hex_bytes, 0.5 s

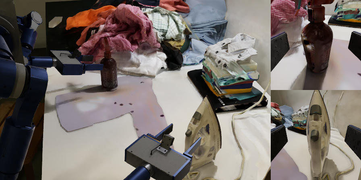R 135 665 861, 61 0 79, 79 6 -61, 86. L -169 702 1402, 83 26 49, 51 0 -86, 86. Camera 842, 0 51 86, 100 0 0

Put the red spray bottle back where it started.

done
